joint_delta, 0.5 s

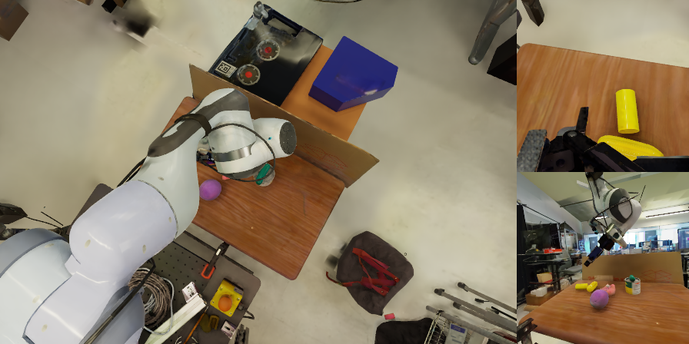R joints 0 36 -6 -100 47 108 43, 597 109 135, -19 68 -71, 96 26 0, 88. Camera 461 -167 1056, 15 8 -98, 54 -84 1

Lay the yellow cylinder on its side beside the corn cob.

done
